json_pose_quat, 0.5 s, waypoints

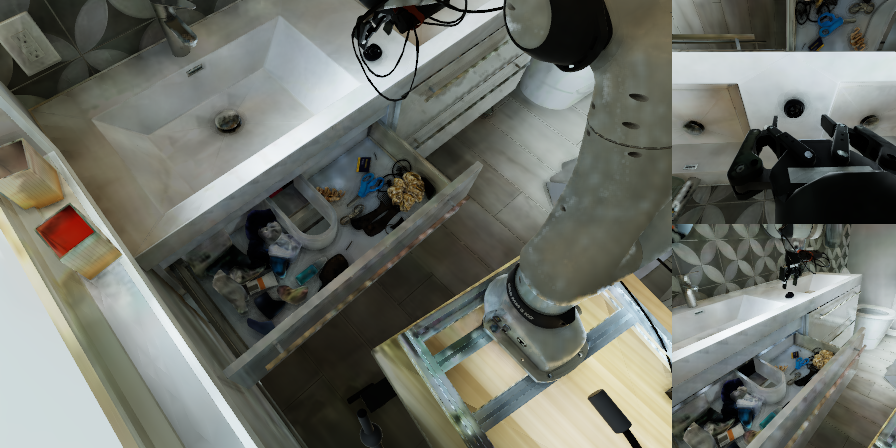R 676 -55 57, 20 4 -98, -19 98 0, 78. Camera -33 451 789, 39 -22 -89, -49 -87 0
{"arm": {"position": [0.676, -0.055, 0.057], "rotation": [0.104, -0.095, 0.990, 0.011], "gripper": 0.078}}

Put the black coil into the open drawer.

{"arm": {"position": [0.683, -0.058, 0.016], "rotation": [0.103, -0.094, 0.990, 0.011]}}
